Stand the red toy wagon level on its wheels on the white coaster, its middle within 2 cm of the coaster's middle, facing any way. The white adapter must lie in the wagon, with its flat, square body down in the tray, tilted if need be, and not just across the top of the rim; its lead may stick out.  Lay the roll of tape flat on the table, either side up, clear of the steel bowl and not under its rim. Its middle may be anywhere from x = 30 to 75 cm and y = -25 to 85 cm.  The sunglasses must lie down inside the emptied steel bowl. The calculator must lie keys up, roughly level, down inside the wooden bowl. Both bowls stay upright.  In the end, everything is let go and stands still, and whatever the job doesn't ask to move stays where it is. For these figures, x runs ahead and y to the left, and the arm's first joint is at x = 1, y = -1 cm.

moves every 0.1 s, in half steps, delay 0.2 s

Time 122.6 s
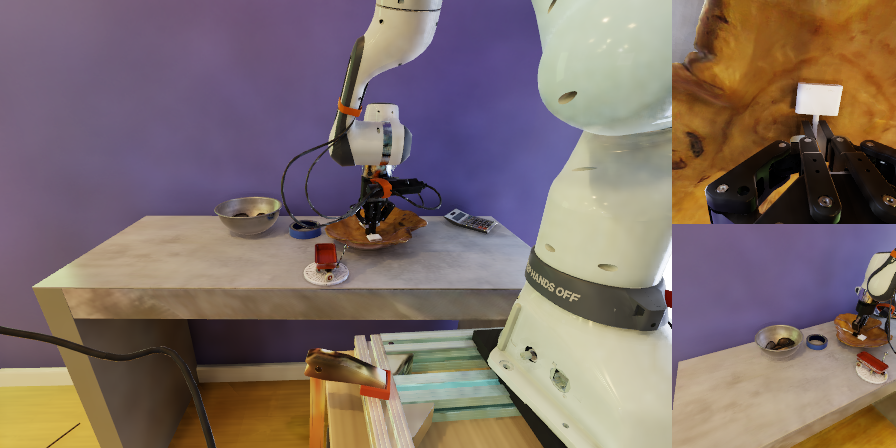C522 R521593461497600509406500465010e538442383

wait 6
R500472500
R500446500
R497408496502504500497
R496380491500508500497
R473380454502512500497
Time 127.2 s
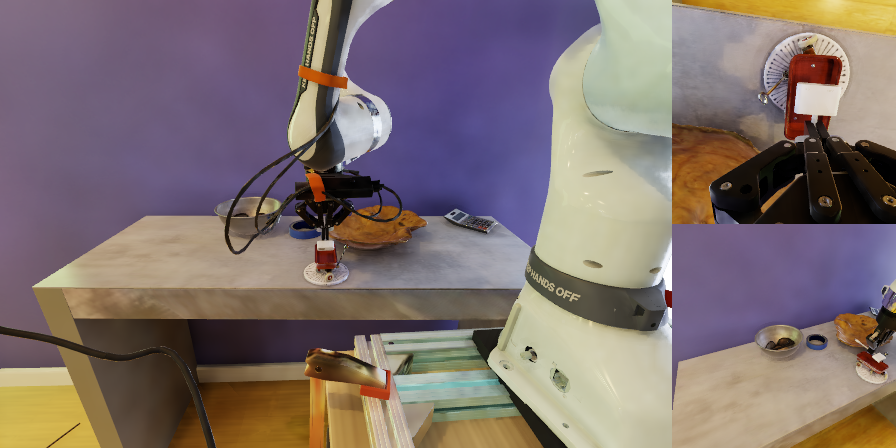C522 R490577418499598519401501487004e531425350

hold
hold
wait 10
R503514495
R505524493502500500497
R504532491
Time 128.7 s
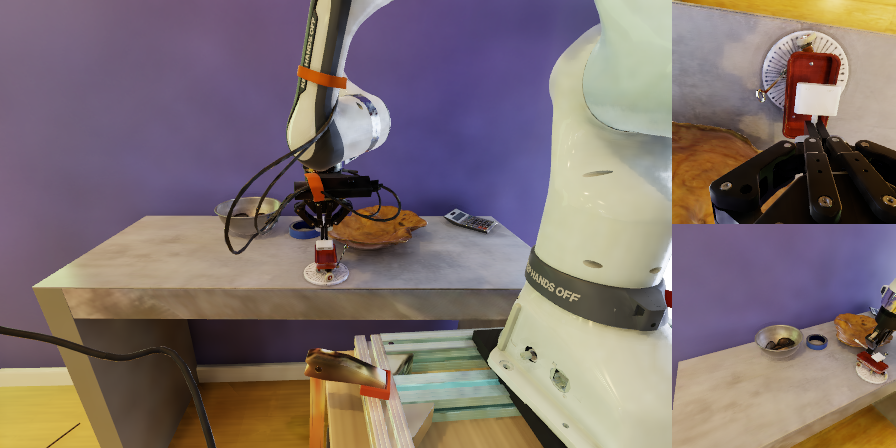C522 R490577418499598519401502487004e531425350

R503528495506500499497
R500528500506502501497
R498526502507502503497
R496526503505500503497
R497526505
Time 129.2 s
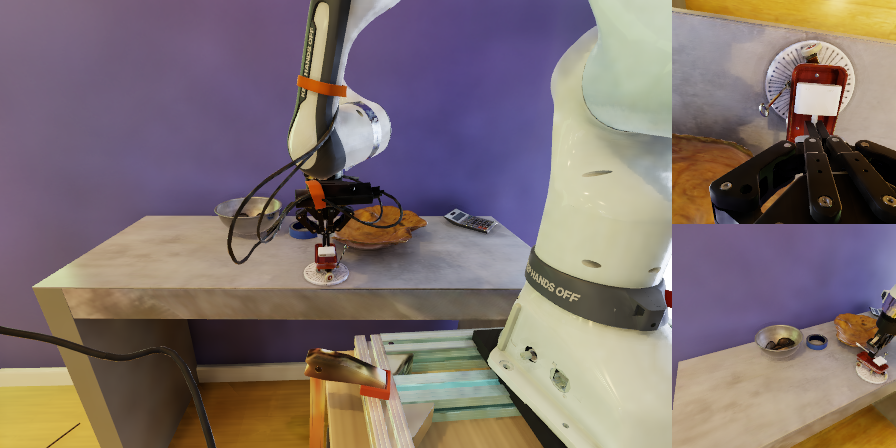C522 R491581416501598518401503487004e529427351

R497526507
R498526509505502503497
R496520511505500503497
R494514511505500503497
R492510512505500503497
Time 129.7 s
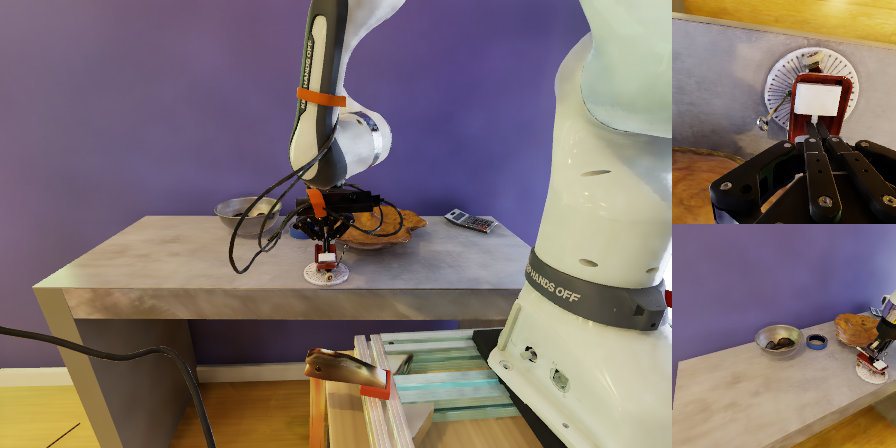C522 R491584415501598518401503487004e527428352

R492506512505500503497
R492506512505500503497
R492506514505500503497
R494506511
R498506509
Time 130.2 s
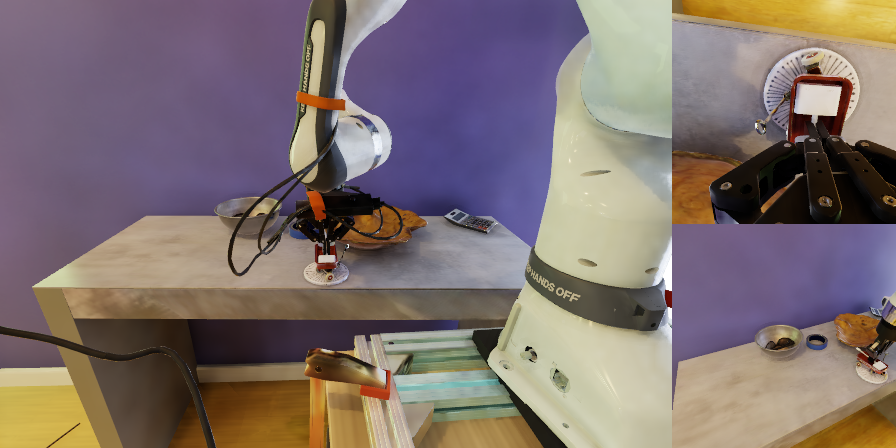C522 R491585415500598519401503488004e526429353

R499504506
hold
hold
hold
hold
